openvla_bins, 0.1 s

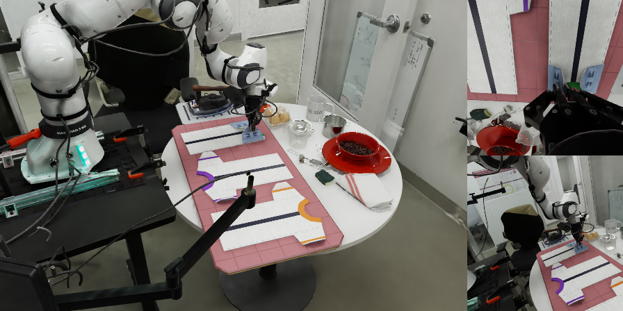R 74 -111 1539, -1 80 60, -34 -56 75, 16. Camera 894, 0 -81 -59

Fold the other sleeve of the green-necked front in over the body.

128 128 128 128 128 128 127
